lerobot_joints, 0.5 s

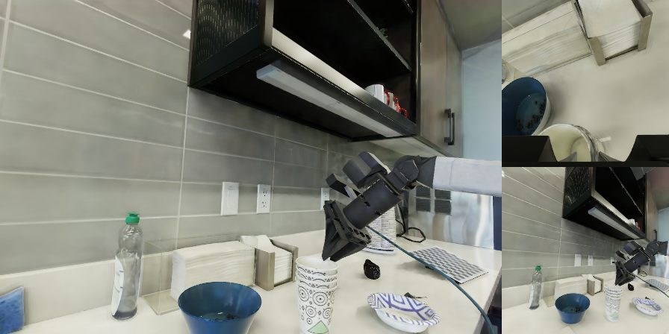R joints 10 115 120 -48 -1 24, 509 107 160, 72 14 -68, -11 -95 -31, 25. Camera 166 585 311, 81 -58 7, -58 -81 6
{"j1.pos": 9.7, "j2.pos": 114.6, "j3.pos": 120.0, "j4.pos": -48.0, "j5.pos": -0.7, "j6.pos": 23.9, "grip.pos": 33}

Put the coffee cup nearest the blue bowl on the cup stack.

{"j1.pos": 9.6, "j2.pos": 103.8, "j3.pos": 114.9, "j4.pos": -52.1, "j5.pos": -0.5, "j6.pos": 23.6, "grip.pos": 34}
